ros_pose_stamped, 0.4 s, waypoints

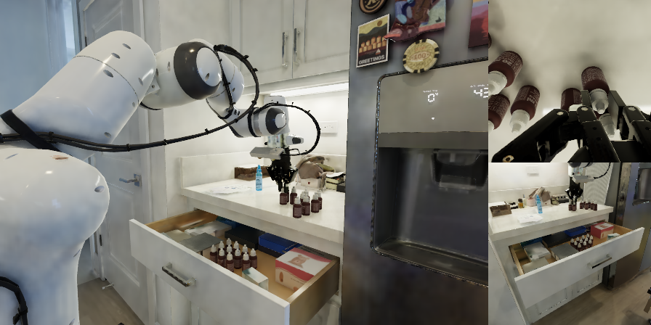R 771 -162 61, 15 -8 -99, 43 90 0, 23. Camera -183 -369 278, 93 36 -12, 36 -93 0
pose: {position: {x: 0.7713, y: -0.1617, z: 0.0610}, orientation: {x: 0.220, y: 0.972, z: -0.021, w: 0.083}}
gripper: {position: 0.0228}

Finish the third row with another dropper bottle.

pose: {position: {x: 0.7699, y: -0.1615, z: 0.0777}, orientation: {x: 0.220, y: 0.972, z: -0.021, w: 0.083}}
gripper: {position: 0.0001}
